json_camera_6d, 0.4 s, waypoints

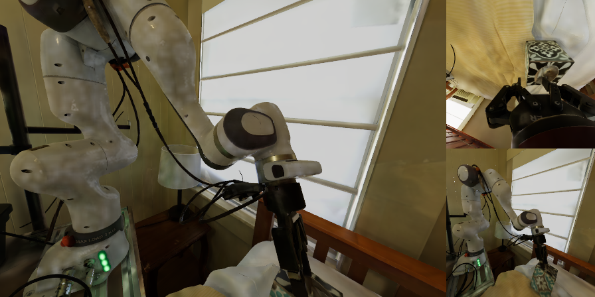R 139 231 248, 11 94 -31, 59 19 79, 60. Camera 450, 8 -97 -22
{"arm": {"position": [0.139, 0.231, 0.248], "rotation": [-0.802, 0.270, 0.532, 0.586, 0.185, 0.789], "gripper": 0.060}}

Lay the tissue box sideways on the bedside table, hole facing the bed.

{"arm": {"position": [0.142, 0.262, 0.240], "rotation": [-0.805, 0.273, 0.526, 0.581, 0.189, 0.791], "gripper": 0.060}}
